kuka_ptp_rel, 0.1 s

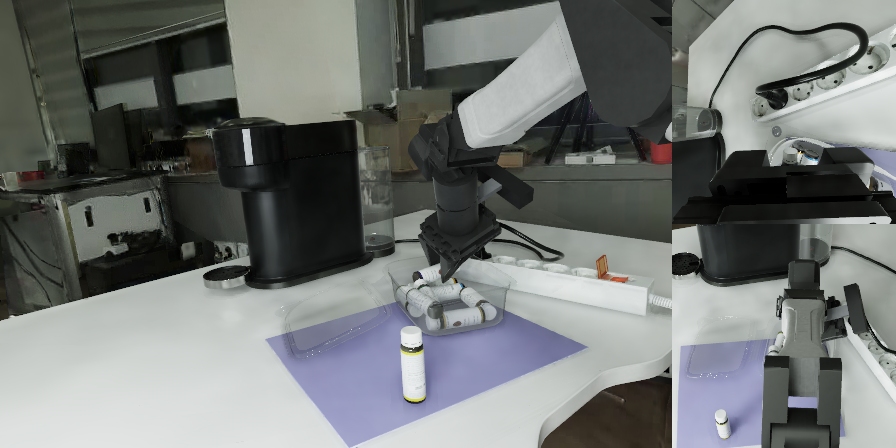R joints -11 150 127 -35 20 77, 606 -139 47, 42 -43 -80, -89 -3 -45, 21. Camera 71 313 294, 87 -45 -22, -47 -88 -9

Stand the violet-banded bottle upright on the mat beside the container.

PTP_REL {A1 0.09, A2 -1.08, A3 1.25, A4 -1.69, A5 0.00, A6 0.01}
GRIP(8.3)
